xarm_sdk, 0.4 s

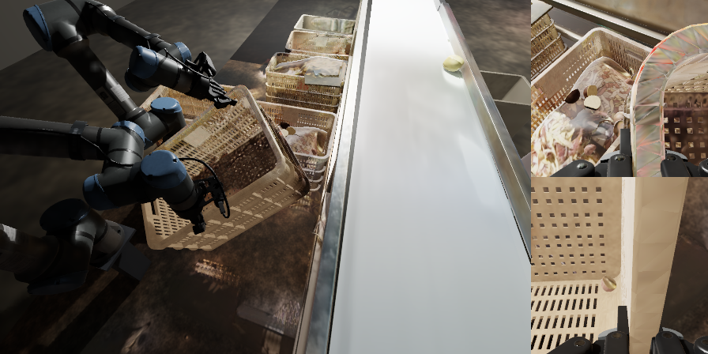R 379 -163 459, -2 14 -99, 63 -77 -12, 14. L 340 230 619, 55 55 -63, 63 -77 -12, 14. Camera 670 -434 1122, -18 59 -79, 95 30 0
right.set_servo_cartesian([379.4, -163.0, 459.3, -173.2, -4.2, 38.8])
right.set_gripper_position(133)
left.set_servo_cartesian([340.4, 230.4, 619.1, -169.1, -50.1, 31.0])
left.set_gripper_position(132)

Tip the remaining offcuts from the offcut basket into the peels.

right.set_servo_cartesian([400.8, -110.0, 536.0, -168.9, -15.5, 40.0])
right.set_gripper_position(0)
left.set_servo_cartesian([328.7, 246.0, 758.3, -158.6, -60.8, 24.2])
left.set_gripper_position(0)
